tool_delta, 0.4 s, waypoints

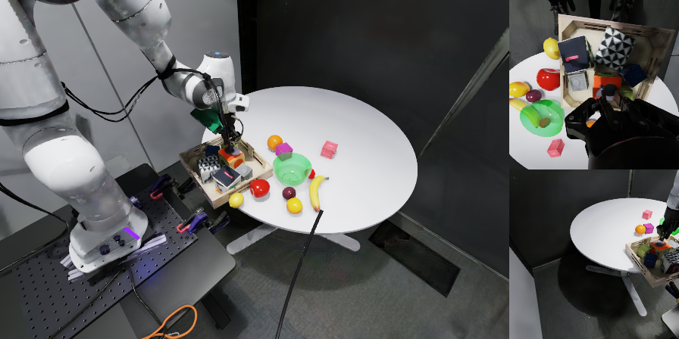R -105 626 694, 1 100 0, -67 0 74, 29. Camera 758, 0 75 67, 100 0 0

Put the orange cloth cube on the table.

R502496522500500504557
